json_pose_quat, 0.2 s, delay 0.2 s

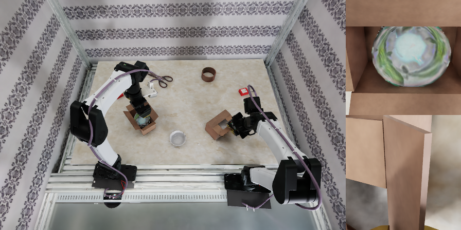R 236 -228 92, 30 30 -91, -67 -61 -42, 13. L 277 215 160, -1 1 -100, -75 -66 0, 92. Camera -193 -7 925, 50 6 -87, 9 -100 -2
{"right": {"position": [0.236, -0.228, 0.092], "rotation": [0.201, -0.895, 0.390, -0.078], "gripper": 0.013}, "left": {"position": [0.277, 0.215, 0.160], "rotation": [0.005, -0.910, 0.414, 0.006], "gripper": 0.092}}

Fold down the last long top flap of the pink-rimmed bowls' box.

{"right": {"position": [0.234, -0.228, 0.094], "rotation": [0.100, -0.907, 0.407, -0.036], "gripper": 0.007}, "left": {"rotation": [0.006, -0.910, 0.414, 0.007], "gripper": 0.093}}
